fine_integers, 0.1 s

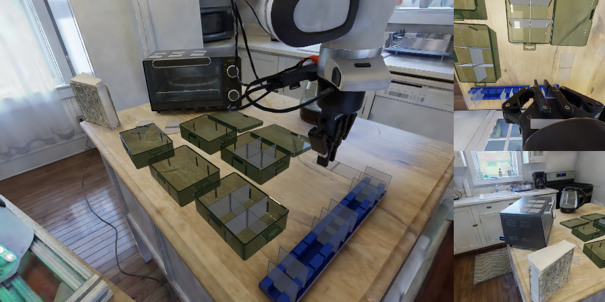R 458 -518 99, 2 -1 -100, 95 -31 3, 22. Camera 9 -560 384, 71 45 -54, 52 -85 -4
45815,-51826,9914,25230,18321,176,2218

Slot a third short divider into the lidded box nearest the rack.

45820,-55912,9848,25342,18538,-50,2194
